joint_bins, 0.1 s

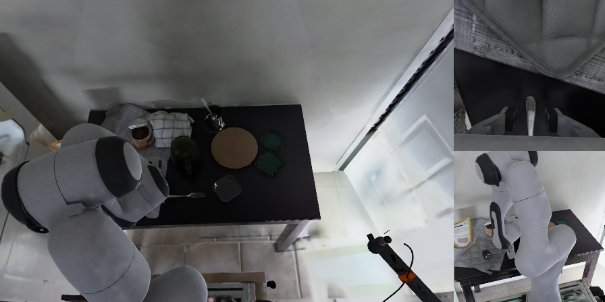R joints 31 28 -18 -150 -22 172 -4, 382 70 27, -2 -21 -98, 100 -8 0, 36. Camera 1 -162 1105, 46 0 -89, 0 -100 0

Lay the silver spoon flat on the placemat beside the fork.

128 112 127 125 127 116 126 123
